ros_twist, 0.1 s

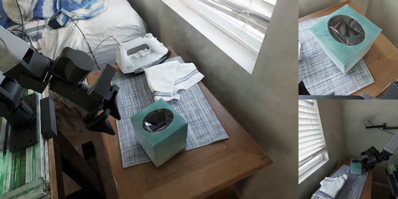R 229 -108 96, 56 -40 -73, -55 -83 3, 51. Camera 253 -466 551, 17 65 -74, 91 -38 -13

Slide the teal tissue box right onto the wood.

twist: {linear: {x: 0.053, y: -0.026, z: -0.119}, angular: {x: -0.03, y: -0.06, z: 0.01}}
gripper: {position: 0.050}
